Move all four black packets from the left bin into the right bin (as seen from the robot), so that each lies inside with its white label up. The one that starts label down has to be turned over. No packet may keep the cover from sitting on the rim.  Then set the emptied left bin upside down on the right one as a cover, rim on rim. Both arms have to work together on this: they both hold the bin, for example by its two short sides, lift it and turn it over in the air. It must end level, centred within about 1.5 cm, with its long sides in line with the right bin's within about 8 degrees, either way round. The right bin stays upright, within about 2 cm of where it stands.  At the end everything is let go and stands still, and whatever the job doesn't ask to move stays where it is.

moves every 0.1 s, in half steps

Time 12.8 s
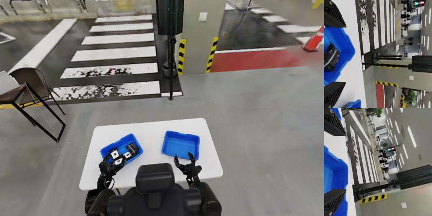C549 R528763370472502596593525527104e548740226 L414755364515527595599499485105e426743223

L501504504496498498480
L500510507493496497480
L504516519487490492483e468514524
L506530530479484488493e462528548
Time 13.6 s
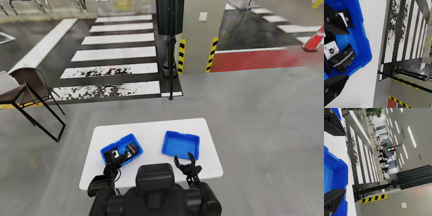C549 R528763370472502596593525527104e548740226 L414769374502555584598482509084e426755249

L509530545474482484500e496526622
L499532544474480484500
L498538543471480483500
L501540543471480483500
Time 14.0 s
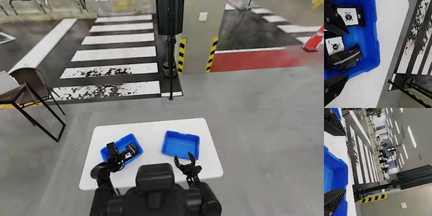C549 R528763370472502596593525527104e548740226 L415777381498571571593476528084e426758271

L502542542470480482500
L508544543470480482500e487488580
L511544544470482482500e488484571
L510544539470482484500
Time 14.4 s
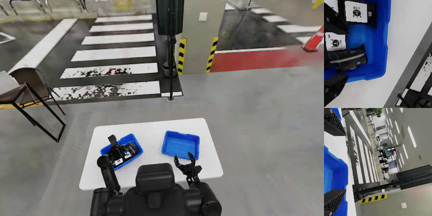C549 R528763370472502596593525527104e548740226 L415786389497585553584473548084e424756287

L507524524483490490500
L510518522486492490500e477488526
L502526520482488491500e467486530
L505526521482490491500
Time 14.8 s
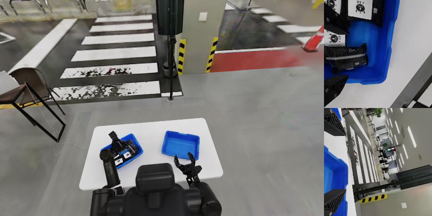C549 R528763370472502596593525527104e548740226 L416790393499590543578474557084e421753295

L505516514489494495500
L504510512492494496500e472490512
L504514512491494494500e464488511
L501514512491496497500
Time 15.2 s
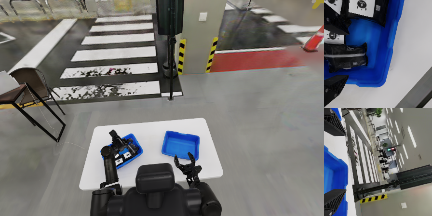C549 R528763370472502596593525527104e548740226 L416794396501593536574475563084e417751298

L504512509492496496500
L502510511492496496500e475488513
L504510509492496496500e467486513
L501510509492496498500
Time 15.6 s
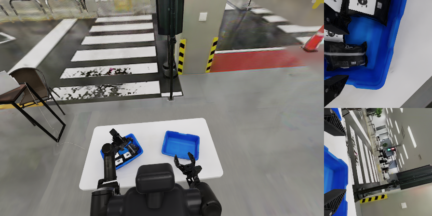C549 R528763370472502596593525527104e548740226 L417796398503595530571476567084e413748302

L503508505494498499500
Le481494501
Le481496496
hold
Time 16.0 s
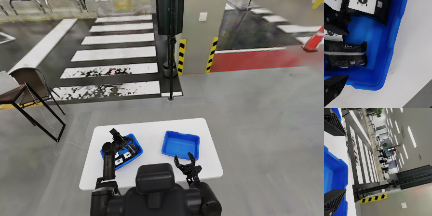C549 R528763370472502596593525527104e548740226 L417797399503596528570478568084e411747303

hold
hold
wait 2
L498528508495498506500
L496554515488496511500
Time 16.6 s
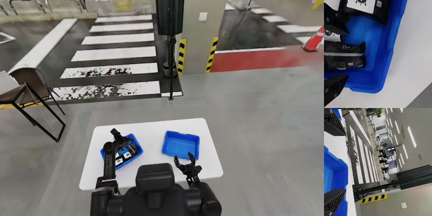C549 R528763370472502596593525527104e548740226 L416801400500597526570482569084e410746304

L501540509490498507500
L505532507e477488509
L505538507e472488502
L500540500
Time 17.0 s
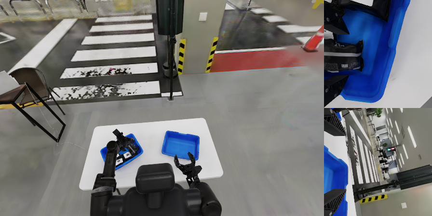C549 R528763370472502596593525527104e548740226 L417809402499597523569484570084e408744306

L503530501
L499524503
L501520502499500503500
L500516500e487492506
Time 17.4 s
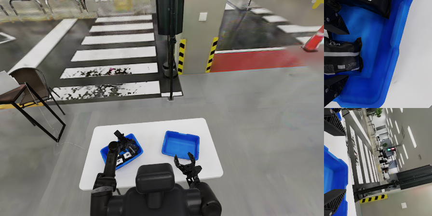C549 R528763370472502596593525527104e548740226 L417813402498597523569485570084e408744307

L503516501e485490506
L498516501
L503512501
L500502500498500501460
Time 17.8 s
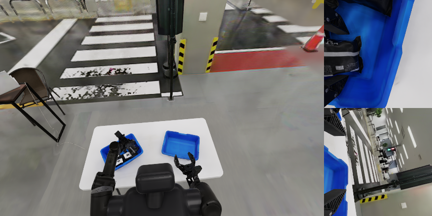C549 R528763370472502596593525527104e548740226 L417816402497597523570485570081e407743307

L500496500498500501460
L502498499498500501460
L502500499500500500460e491496501
L503500501500500500460e491496501
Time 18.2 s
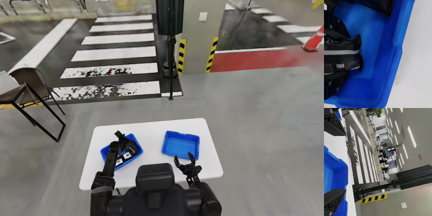C549 R528763370472502596593525527104e548740226 L418816402497597522569486571070e406743307

L500500500500502500460
hold
hold
hold
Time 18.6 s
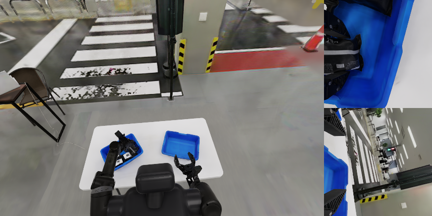C549 R528763370472502596593525527104e548740226 L418816402497597522570486570070e406742308

hold
hold
hold
hold
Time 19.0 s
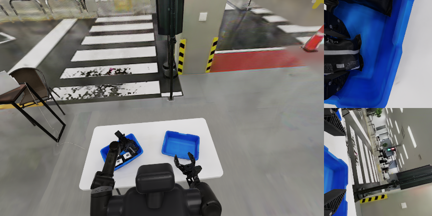C549 R528763370472502596593525527104e549740226 L418816402497597522570486570070e405742307

R494498499497494502488 L500482500
R486498497496488505488 L499464498
R482494495495482506490e573494511 L497442499
R478494496491480508495e593490516 L496432498
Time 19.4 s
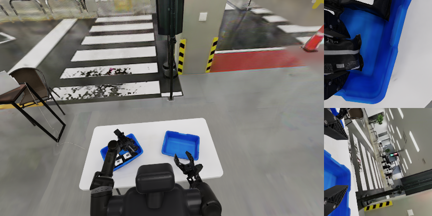C549 R525763369463504593589530535093e556739228 L417807401497598522570486570070e404742307

R472492495491478508500 L497426502
R481496496495486506500 L497456502e478488500
R486492500495486506500e558492521 L502454499503502498490e469488494
R479492498491480508500e571490529 L505440489503504498490
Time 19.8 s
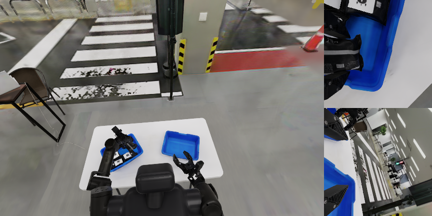C549 R521762368451507587582538543092e568738231 L417795401499597523570485570070e400740306

R473492497493476507500 L510428493508504497490
R484494499496486505500 L504460495506502498490
R484494499495486506500 L514464488511508495490
R474492494491478511500 L531450478515512487490e451490461
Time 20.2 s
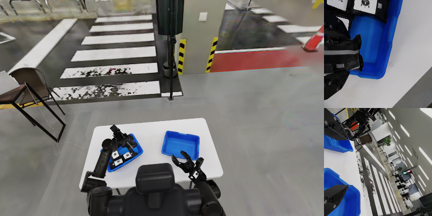C549 R516762367439509579573545551092e576737236 L421785399505595530572476566070e393739302

R477490499494478509500 L522450480516510489490e445482463
R474490498490476510500 L526464475518512488490
R468494496486470512500 L541470467522516482490
R466488497487466514500 L538468467524514481490
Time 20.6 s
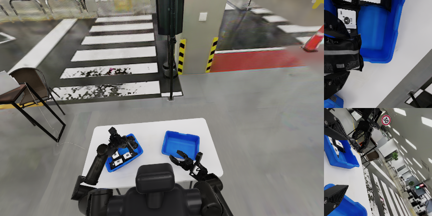C549 R509760365423509564556556561092e583738245 L428776394519588543573458554070e384737292

R467492498486466515500 L538466467524514481490e459488436
R467492498487468514500 L539468466525516483490e461484437
R465492495487468514500 L537468465525516483490
R465492495486466515500 L538470464524514481490
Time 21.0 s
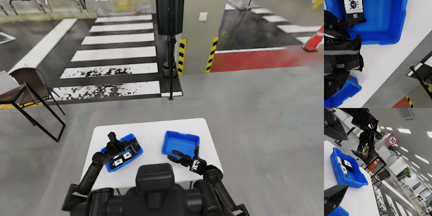C549 R502758364409505542534568565092e589739259 L437769388537575555571439536070e378736279

R466492497486466515500 L533468467525514483490
R464492498487468514500 L537468465525516483490
R463492496486466515500 L535468466522514482490
R463492496486466515500 L535470466522514482490
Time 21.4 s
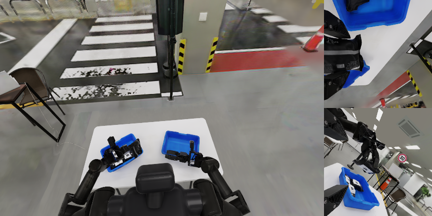C549 R495757362402498520512576564092e589741274 L444762382551560562565426518070e377736269

R466492499486468515500 L538468467524514481490
R464490498486468515500 L538468467524514481490
R463490496486466515500 L538468467524514481490
R463492496486466515500 L536468468524514481490
